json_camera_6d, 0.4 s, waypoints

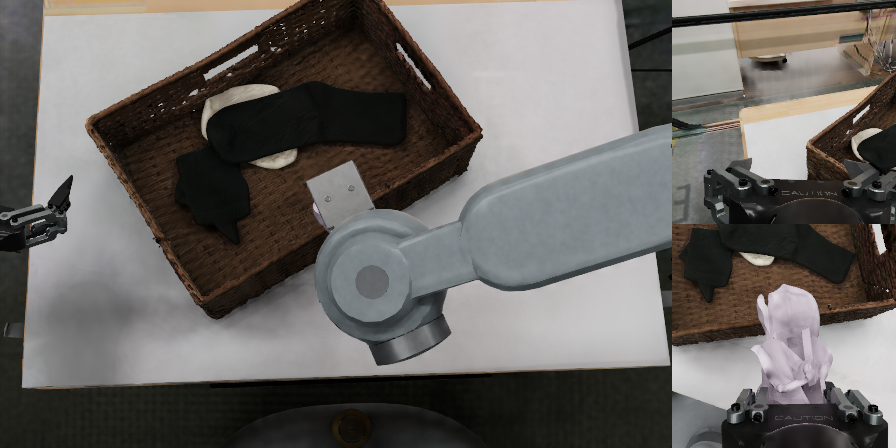R 46 50 869, 6 4 100, 92 -40 -4, 42. L -331 -62 873, 16 -62 77, 97 22 -2, 101. Camera 1019, 0 -25 -97
{"right": {"position": [0.046, 0.050, 0.869], "rotation": [-0.395, -0.916, 0.064, 0.917, -0.398, -0.036], "gripper": 0.042}, "left": {"position": [-0.331, -0.062, 0.873], "rotation": [0.157, -0.750, -0.643, 0.974, 0.224, -0.024], "gripper": 0.101}}

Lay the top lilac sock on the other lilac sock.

{"right": {"position": [0.065, 0.102, 0.895], "rotation": [-0.401, -0.914, 0.060, 0.916, -0.402, 0.008], "gripper": 0.000}, "left": {"position": [-0.331, -0.062, 0.873], "rotation": [0.157, -0.750, -0.643, 0.974, 0.224, -0.024], "gripper": 0.101}}
